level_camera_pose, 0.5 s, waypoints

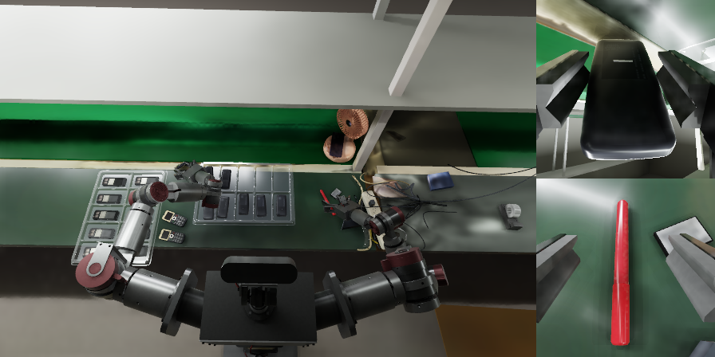R 308 1268 621, -26 72 65, 92 -1 38, 61. L -403 1277 796, -59 58 56, -69 0 -73, 48. Camera 1319, 1 87 50, 100 -2 0
R577817405474572565592499538061 L399819449441558556431500427048

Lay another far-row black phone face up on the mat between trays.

R577817405474572565593499538062 L402824446440558556432500427043
